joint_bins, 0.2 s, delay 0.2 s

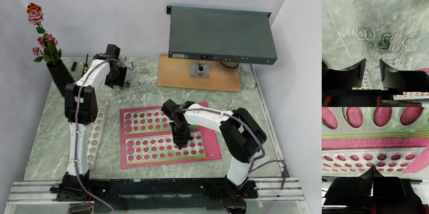R joints 43 103 63 -50 0 38, 190 -101 20, 0 0 -100, 7 -100 0, 0. L joints -11 139 121 -52 0 -1, 515 207 34, 35 -6 -93, -18 -98 0, 44. Camera -170 6 949, 52 -2 -85, -2 -100 1

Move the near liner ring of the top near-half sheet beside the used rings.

128 128 128 128 128 128 0 125 117 119 120 127 127 133
